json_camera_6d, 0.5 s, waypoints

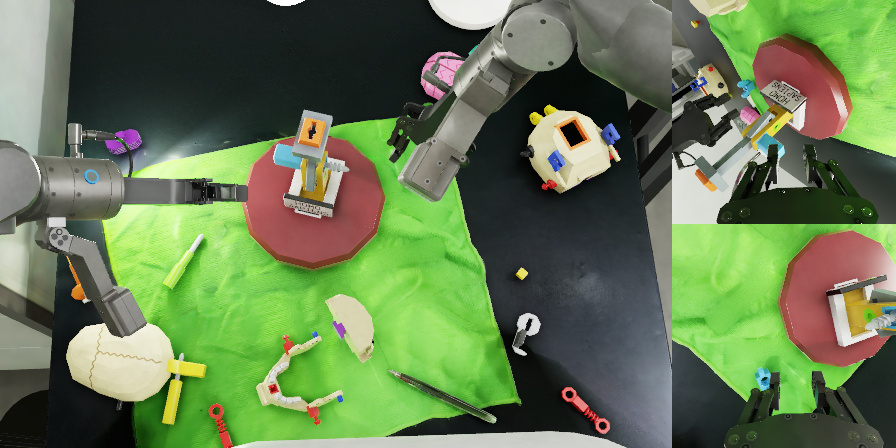R 86 -71 879, -37 41 83, -84 -52 -12, 30. L -114 -32 829, 71 -1 70, -70 -1 71, 24. Camera 891, 0 -31 -95
{"right": {"position": [0.086, -0.071, 0.879], "rotation": [-0.385, 0.745, -0.545, -0.844, -0.523, -0.119], "gripper": 0.030}, "left": {"position": [-0.114, -0.032, 0.829], "rotation": [-0.001, 1.000, 0.017, -0.701, -0.013, 0.713], "gripper": 0.024}}

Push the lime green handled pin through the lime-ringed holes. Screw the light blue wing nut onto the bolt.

{"right": {"position": [0.108, -0.070, 0.903], "rotation": [-0.124, 0.947, -0.295, -0.992, -0.118, 0.039], "gripper": 0.031}, "left": {"position": [-0.136, -0.002, 0.836], "rotation": [0.518, 0.824, -0.232, -0.547, 0.527, 0.650], "gripper": 0.023}}
